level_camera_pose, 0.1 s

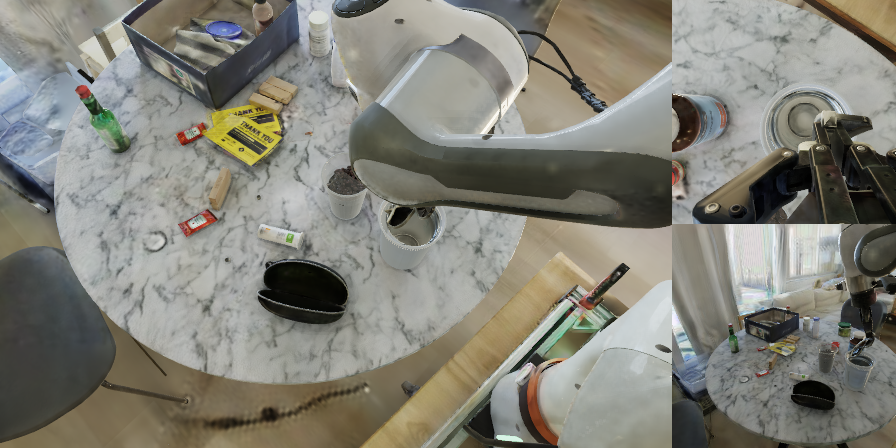R 136 590 356, 32 95 -2, -27 8 -96, 10. Camera 844, 0 89 45, 100 0 0
R534648339532595498473508404010

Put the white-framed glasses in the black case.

R526650333511599503473506404000
